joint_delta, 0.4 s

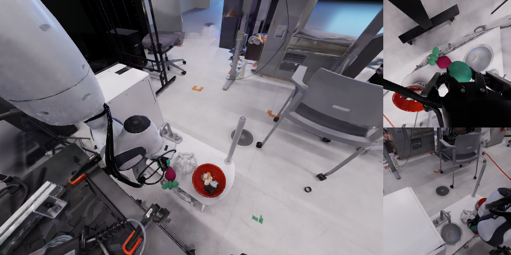R joints 3 67 6 -112 19 185 7, 513 74 109, 8 8 -99, 36 93 11, 60. Camera 393 -235 719, 48 41 -77, 61 -79 -5

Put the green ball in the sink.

R553597495631474493490461
